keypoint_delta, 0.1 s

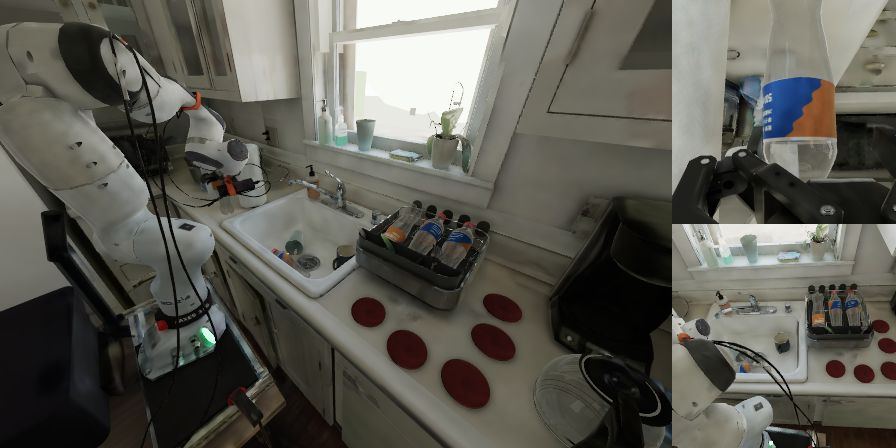R -510 381 959, -59 52 62, -73 -1 -68, 84. Camera 563, 0 54 84, 100 0 0

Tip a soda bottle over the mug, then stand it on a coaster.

R482521534506502503498502499
